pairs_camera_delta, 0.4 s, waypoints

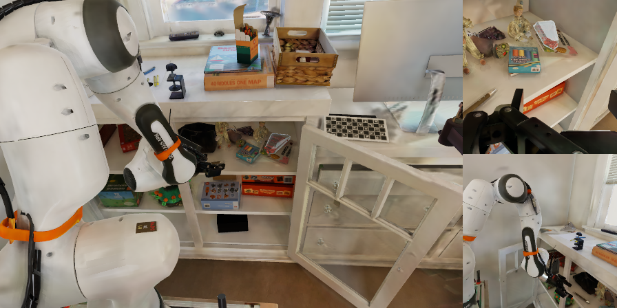R -59 26 1013, 64 -13 76, 74 38 -56, 88. Camera 853, -7 -76 -64

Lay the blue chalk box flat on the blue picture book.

position x=-5 y=+35 z=+68 rotation rx=+2.3 ry=-1.2 rz=-1.4
